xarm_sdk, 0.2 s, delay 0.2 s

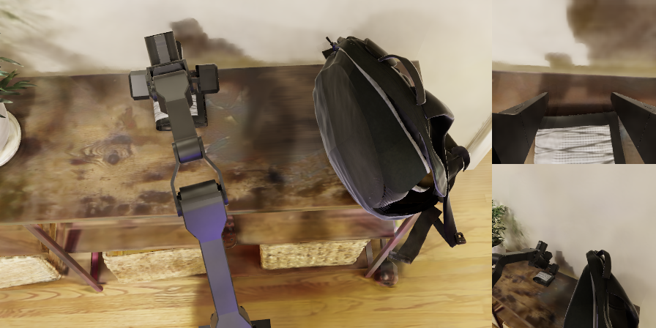R 604 80 354, 58 -1 -81, 0 -100 1, 79. Camera -124 -3 1530, 40 -4 -92, -10 -100 0
arm.set_servo_cartesian([604.3, 80.4, 353.9, 179.3, -35.8, 0.3])
arm.set_gripper_position(780)

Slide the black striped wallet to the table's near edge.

arm.set_servo_cartesian([606.8, 79.7, 345.0, 179.3, -35.8, 0.1])
arm.set_gripper_position(776)
